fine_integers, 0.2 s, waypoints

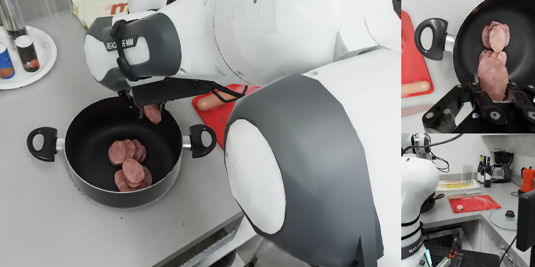R 550 196 164, 0 3 -100, -26 96 3, 33. Camera 9 199 857, 57 -12 -81, -6 -99 10
54962,19586,16381,-4173,31120,551,3342

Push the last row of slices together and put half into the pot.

56134,23755,15030,-3673,31242,-32,0
